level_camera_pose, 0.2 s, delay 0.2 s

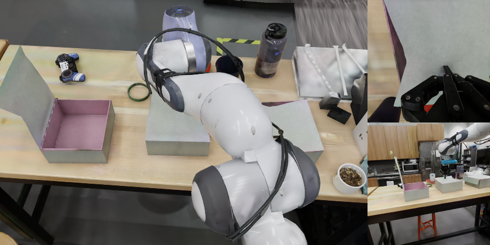R -14 838 691, -1 100 -2, -100 -1 8, 0. Camera 941, 0 81 58, 100 0 0
R497709423499600498400499508000

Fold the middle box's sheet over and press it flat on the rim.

R497711424500600500400500505000
